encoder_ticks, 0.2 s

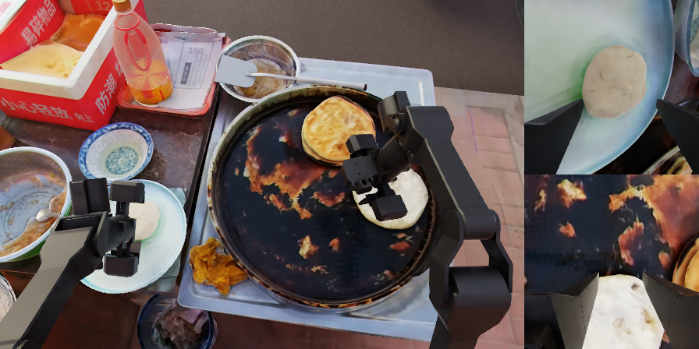R joints -6 128 115 -79 -14 -102, 430 -254 80, -1 24 -97, 99 11 2, 51. L joints 1 105 67 -24 7 -77, 431 232 48, 47 -12 -88, 85 -21 48, 86. Camera 152 -3 753, 46 -6 -89, -13 -99 0
1978,3507,3360,1151,1890,883,51,2057,3241,2812,1772,2128,1167,86

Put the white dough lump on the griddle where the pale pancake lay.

1978,3507,3360,1151,1890,883,52,2059,3251,2826,1764,2130,1176,86
